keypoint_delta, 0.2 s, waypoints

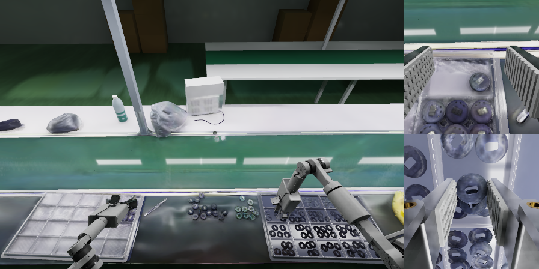R 337 843 398, 0 100 0, 1 0 100, 26. L -335 776 434, 2 61 79, 100 0 -3, 59. Base. Camera 875, 0 68 74, 100 0 0

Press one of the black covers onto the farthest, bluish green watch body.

R509501499501500500501500500 L500500500505500500496500500 B500500500
